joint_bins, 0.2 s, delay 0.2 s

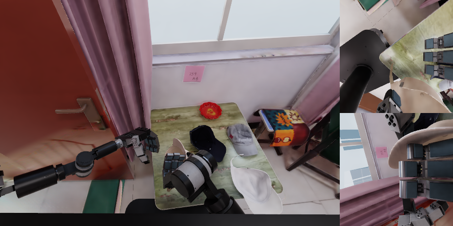R joints 107 -114 -111 -84 163 -98 37, 379 -63 421, 99 -5 9, -9 -80 60, 0, tips -113 -76 121, -89 -85 107, -57 -91 105, -34 -107 98. L joints -96 -47 -45 84 -114 8 -132, 419 112 309, -60 -25 -76, 79 -6 -61, 87, tips -111 51 140, -138 148 136, -113 169 137, -88 189 130. Torso joints 23. Base. Camera 43 -2 1076, 66 1 -75, 1 -100 0

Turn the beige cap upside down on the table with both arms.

127 128 124 128 128 136 150 0 128 128 128 128 128 128 128 128 128 128 128 128 149 108 81 128 149 100 126 165 128 129 127 131 124 128 131 124 128 131 124 128 128 128 128 128
